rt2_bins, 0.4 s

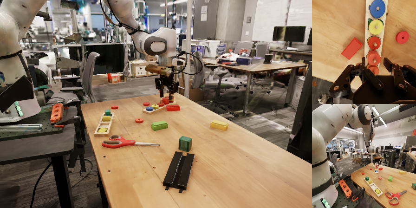R 655 80 48, -1 1 -100, -56 83 2, 51. Camera 329 -934 389, 24 91 -34, 97 -26 0

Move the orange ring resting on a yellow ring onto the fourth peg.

0 128 128 129 128 127 128 96
